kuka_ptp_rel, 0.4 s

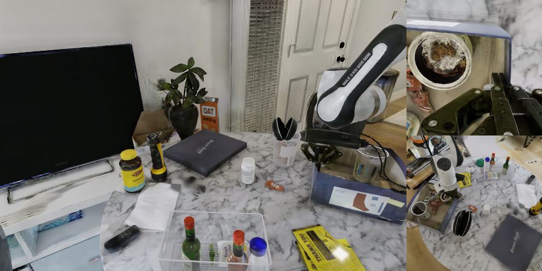R joints -12 24 -6 -131 5 156 46, 502 -163 108, -1 0 -100, 93 37 -1, 5. Camera 280 603 606, 64 -62 -45, -71 -71 -3

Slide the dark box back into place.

PTP_REL {A1 -0.14, A2 1.14, A3 0.20, A4 0.26, A5 0.21, A6 0.96, A7 -0.05}
GRIP(0.0)
